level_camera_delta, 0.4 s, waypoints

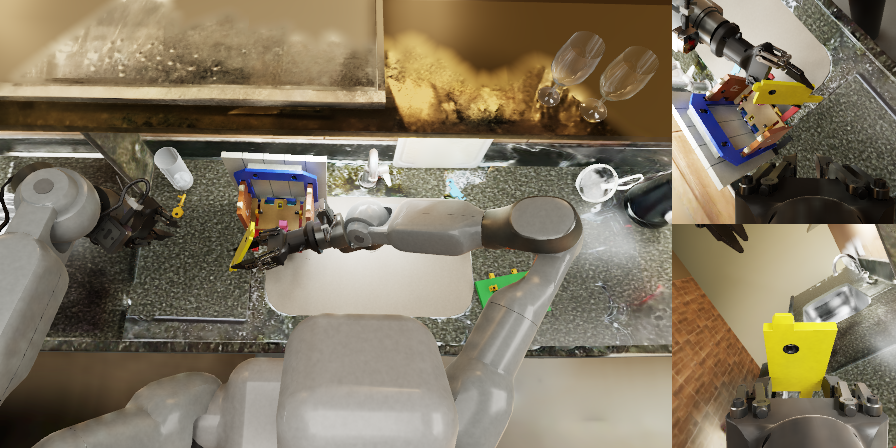R -208 992 269, -95 24 -20, -6 50 87, 55. L -299 831 280, 23 95 20, -63 30 -72, 22. Camera 1217, 1 94 33, 100 -1 0

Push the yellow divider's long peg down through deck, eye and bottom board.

R500500500500500500487 L556508518502548550499
